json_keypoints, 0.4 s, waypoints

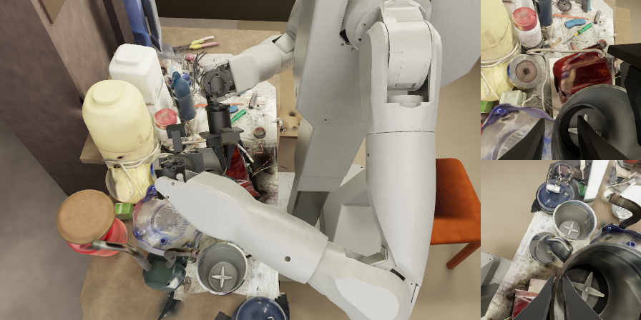R 319 233 342, -14 66 -74, 95 31 10, 9. L 414 233 351, -1 -67 -74, -99 -10 10, 32. Camera 270 739 1152, 1 -54 -84, -100 -2 0
{"right": {"points": [335.6, 153.9, 430.4, 305.5, 229.0, 340.6, 333.2, 237.9, 343.5]}, "left": {"points": [414.5, 313.0, 440.5, 387.9, 230.4, 353.6, 439.5, 235.5, 348.6]}}

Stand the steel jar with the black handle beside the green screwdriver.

{"right": {"points": [335.6, 153.8, 430.3, 309.9, 230.3, 340.9, 328.8, 236.4, 342.9]}, "left": {"points": [414.2, 310.0, 428.5, 388.6, 226.8, 342.4, 437.3, 231.4, 337.4]}}
